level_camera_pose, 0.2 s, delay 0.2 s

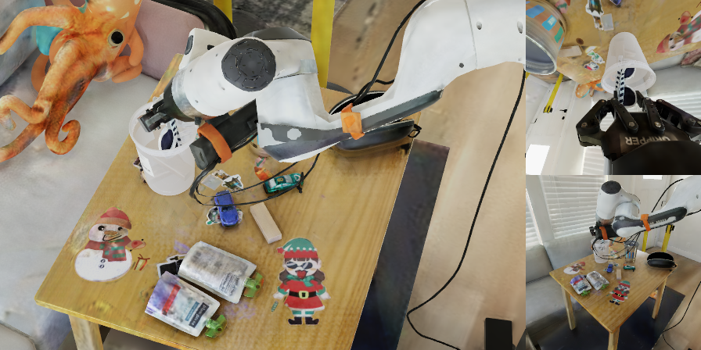R -169 1031 967, -45 76 47, -72 1 -70, 45. Camera 1195, 0 78 63, 100 0 0
R458758492455576547428501430045

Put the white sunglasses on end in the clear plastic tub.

R457764492455575548427500431005
